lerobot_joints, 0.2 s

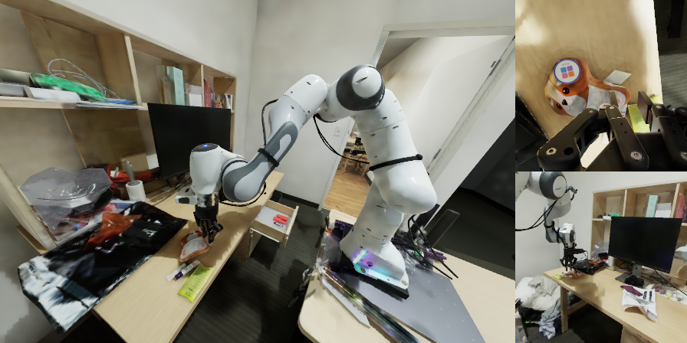R joints 1 34 34 -113 -28 139 -32, 500 349 89, -1 1 -100, -100 6 1, 30. Camera 180 600 554, 46 -79 -42, -83 -54 12
{"j1.pos": 1.3, "j2.pos": 34.5, "j3.pos": 34.4, "j4.pos": -112.8, "j5.pos": -28.3, "j6.pos": 139.3, "j7.pos": -32.3, "grip.pos": 34}

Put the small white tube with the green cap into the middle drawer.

{"j1.pos": 7.0, "j2.pos": 40.7, "j3.pos": 33.1, "j4.pos": -103.2, "j5.pos": -30.6, "j6.pos": 135.8, "j7.pos": -32.3, "grip.pos": 34}
